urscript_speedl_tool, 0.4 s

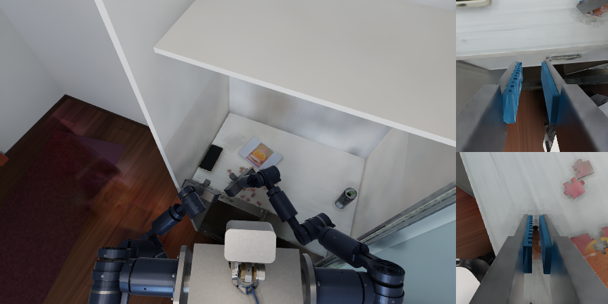R 9 1297 585, -35 87 35, 72 1 70, 7. L -104 1256 534, 23 88 42, 88 -1 -48, 17. Camera 1326, -1 86 51, 100 1 0

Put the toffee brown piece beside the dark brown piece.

speedl(in_tool([-0.091, 0.063, -0.074, 0.25, -0.03, -0.46]), a=5) # right
rq_move(255) # right
speedl(in_tool([0.000, 0.000, 0.000, 0.00, 0.00, 0.00]), a=5) # left
rq_move(212) # left
